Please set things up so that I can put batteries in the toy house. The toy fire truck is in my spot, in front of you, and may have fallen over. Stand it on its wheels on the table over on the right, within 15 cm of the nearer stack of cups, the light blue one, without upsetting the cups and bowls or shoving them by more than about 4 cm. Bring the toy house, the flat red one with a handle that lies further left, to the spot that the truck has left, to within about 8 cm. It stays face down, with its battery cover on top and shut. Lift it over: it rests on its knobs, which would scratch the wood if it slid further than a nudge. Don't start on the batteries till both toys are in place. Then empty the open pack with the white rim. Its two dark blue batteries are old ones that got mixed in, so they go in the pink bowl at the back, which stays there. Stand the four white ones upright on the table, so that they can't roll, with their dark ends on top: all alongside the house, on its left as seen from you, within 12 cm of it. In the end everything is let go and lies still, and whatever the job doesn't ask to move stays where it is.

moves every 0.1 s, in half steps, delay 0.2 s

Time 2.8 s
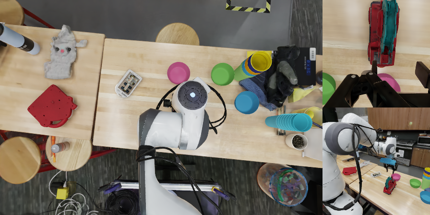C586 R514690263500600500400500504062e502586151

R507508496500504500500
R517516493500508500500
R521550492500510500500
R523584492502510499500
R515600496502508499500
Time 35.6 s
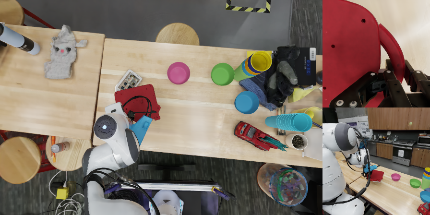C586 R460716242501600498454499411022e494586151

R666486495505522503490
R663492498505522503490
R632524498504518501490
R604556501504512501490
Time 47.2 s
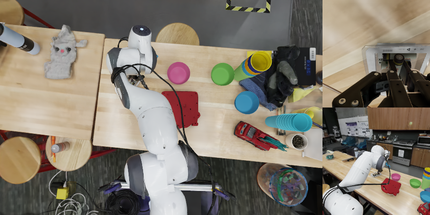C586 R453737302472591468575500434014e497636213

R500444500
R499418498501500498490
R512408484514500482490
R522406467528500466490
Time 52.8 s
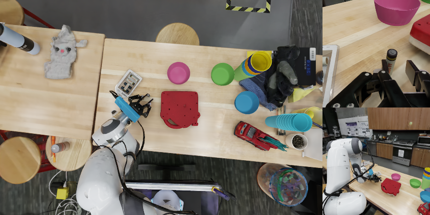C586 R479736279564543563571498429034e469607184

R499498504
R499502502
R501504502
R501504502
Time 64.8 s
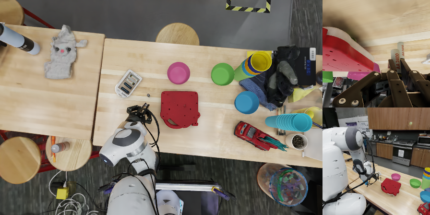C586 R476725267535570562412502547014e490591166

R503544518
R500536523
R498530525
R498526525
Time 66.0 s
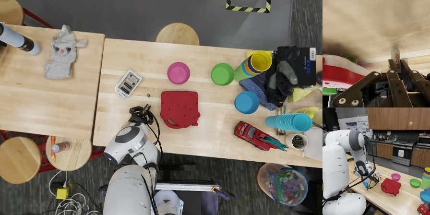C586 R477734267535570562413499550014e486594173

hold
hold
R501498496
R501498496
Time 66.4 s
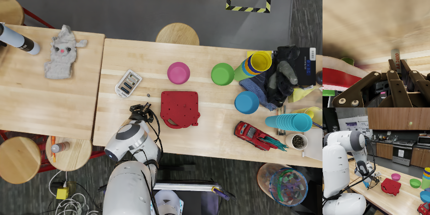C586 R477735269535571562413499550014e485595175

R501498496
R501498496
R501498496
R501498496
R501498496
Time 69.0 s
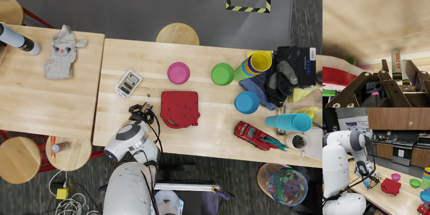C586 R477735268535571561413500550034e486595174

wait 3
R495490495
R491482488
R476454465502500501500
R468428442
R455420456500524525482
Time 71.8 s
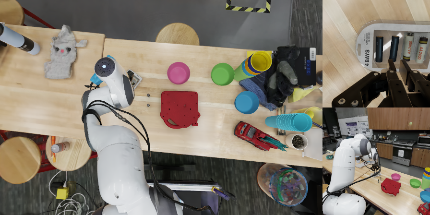C586 R450728292499600500559500581015e482607191

R498508509499508498500
R500508506498506499500
R502508506
R501504504
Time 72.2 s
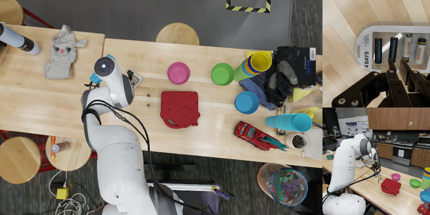C586 R450728293499600500561500579015e482608191

hold
hold
hold
hold
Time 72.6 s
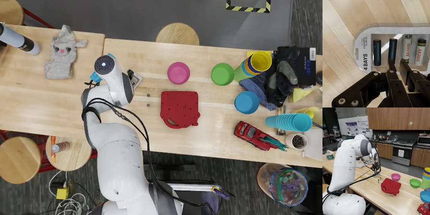C586 R449729293499600499562501578015e482609192

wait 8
R499508498
R496518499
R492534502
R488550503
R489550507
R490546511
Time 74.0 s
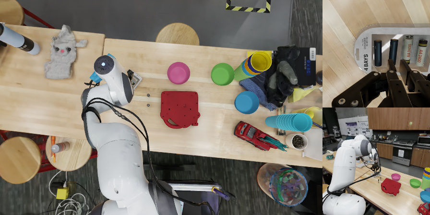C586 R449730293500600498562502579015e481610193

R492530517506502500500
R493518519506502500500
R493510519506502500500
R493508519506502500500
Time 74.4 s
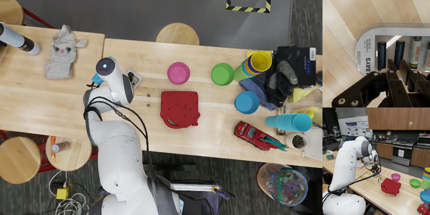C586 R449735292500600497562502579015e481611195

R492508517506502500500
R492508517506502500500
R493512514
R494514510
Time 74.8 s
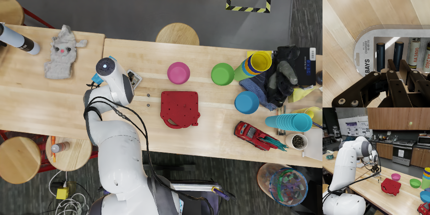C586 R449735293500600498562501578015e481612195

R496518507
R497518505
R499518504
R501518504e482510503
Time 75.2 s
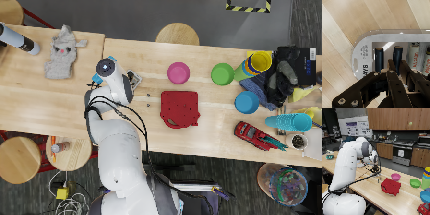C586 R448737294500600499562501578015e480613196

R501518502e482508501
R500516500
R498510501
R499506502
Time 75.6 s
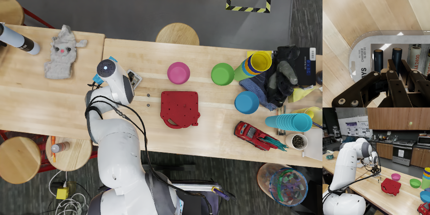C586 R448740294501600500562500578015e479614197

hold
hold
hold
hold
hold
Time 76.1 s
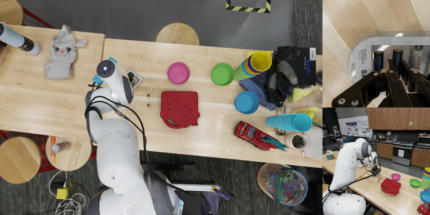C586 R448740294501600500563500578015e478614197

hold
hold
hold
hold
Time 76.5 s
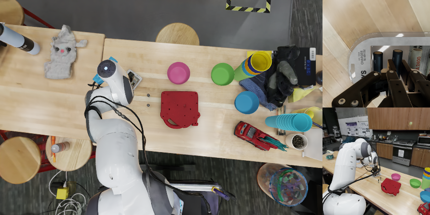C586 R448741294500600500563500578015e478615197

hold
R499502498500500500485
R499500498500500500485
R499502498500500500486
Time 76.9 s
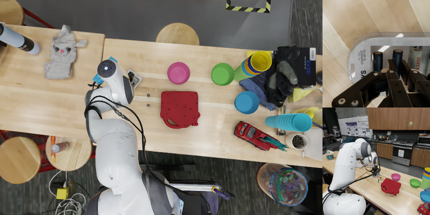C586 R448741294500600500562500578014e478615196

R499502498500500500486
R499502498500500500486
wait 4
R499488498
R499474498
R499444498
R501414498
R525376502498504501490
R551348499498510499490
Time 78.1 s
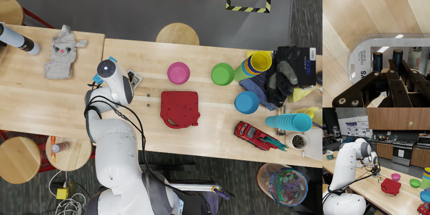C586 R447739295500600501562500578014e478614196

R605368505496522499490
R645402509496532499490
R674442509494540500490
R684470509494544500490
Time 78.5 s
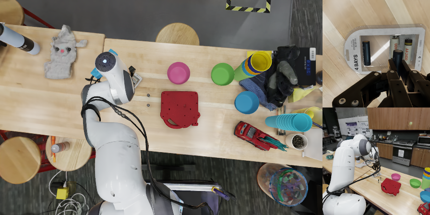C586 R454724298500600503566498575014e481609192

R682482507494544502490
R676482507494544502490
R670480508495546503490
R667480513495546503490e535510515
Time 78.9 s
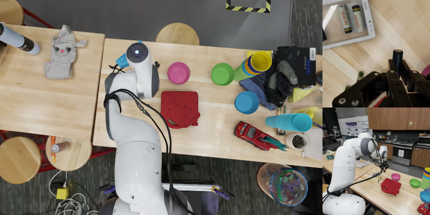C586 R486720303501600503581498559014e489607192

R640510514494540502490e526524528
R616542516494534502490
R565574512494520502490
R530596511494512502490
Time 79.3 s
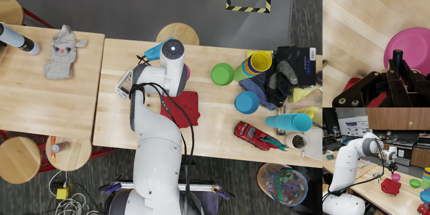C586 R508721305500600503590499543014e494608195

R507586512498506501490
R497568513
R497540511
R497518511
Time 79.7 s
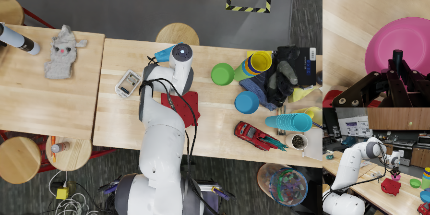C586 R514737305501600500593499538014e495615201

R497498511
R496492509
R498492509
R498492507
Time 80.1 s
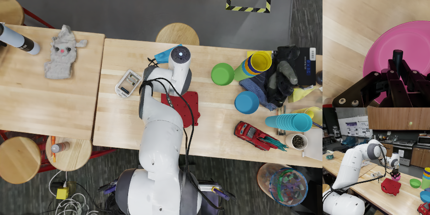C586 R514740305502600500593499538014e494618203

R498492507
R498492507
R498492507
R499494504
R501496502
hold
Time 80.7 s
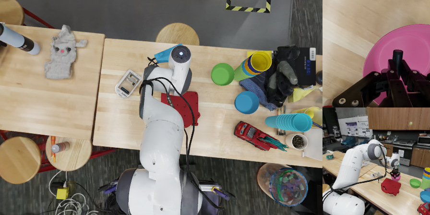C586 R514739306501600501593499537014e495618203

R499498496
R497498495
R497498495
R498498494
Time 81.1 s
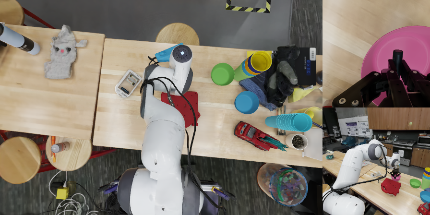C586 R514739307500600501593500537014e495618203

R501498496
R501498496
R501498496
R501498496
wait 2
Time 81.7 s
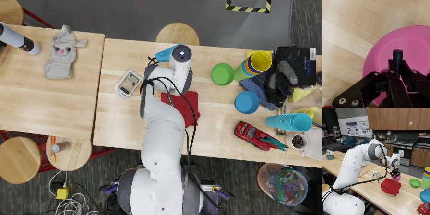C586 R514739306500600500593500537014e495618203

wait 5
R502498499500500500514
R502498499500500500513
R502498499500500500513
hold
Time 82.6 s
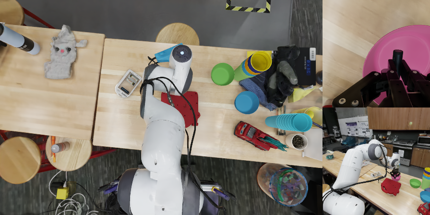C586 R514739306500600500593500537018e495618203

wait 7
R499488498
R499474498
R499436498
R499402498
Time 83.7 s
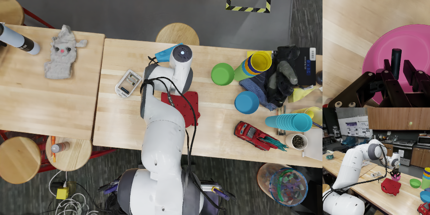C586 R514739306500600500593500537027e496617202

R461386492509490510492
R422386486518478520492
R372424470532464535494
R335462457541454545500
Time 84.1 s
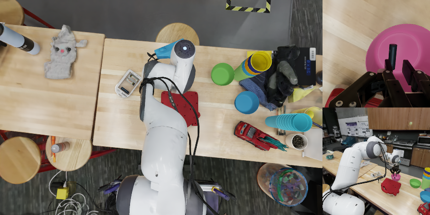C586 R511724308496600503592502539019e496611197

R325492450552452546500
R330506444557452543500
R344508444560456538500
R362504448560460531500
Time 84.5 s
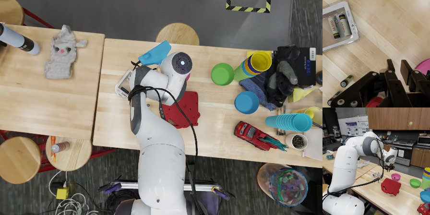C586 R487719305471594518580514558019e497603189

R417502460544474517500
R437506467538480511500
R441512474538482511500
R456530481531488508500
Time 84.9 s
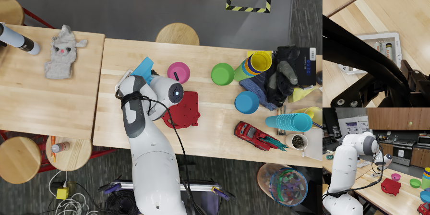C586 R463720299448578534564509577019e498600185

R476550486521492503500
R498558492512498497500
R508556500505500495500
R513544503503502495500
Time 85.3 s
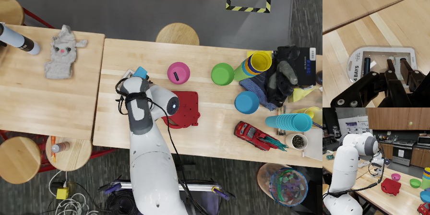C586 R455721296441570540558503581019e499601186

R514528507
R513518509501504496500
R511514511501504496500
R511514510501504496500
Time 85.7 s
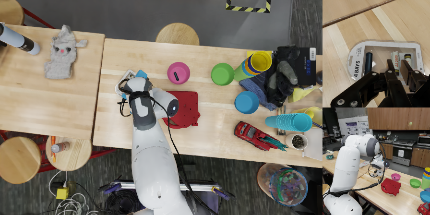C586 R455726295440570540557502582019e499602188

R511516510501504496500
R510516508
R506512507
R503508503
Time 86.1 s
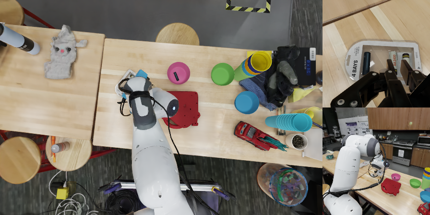C586 R456726296442570541558501581019e500603189

hold
hold
hold
hold
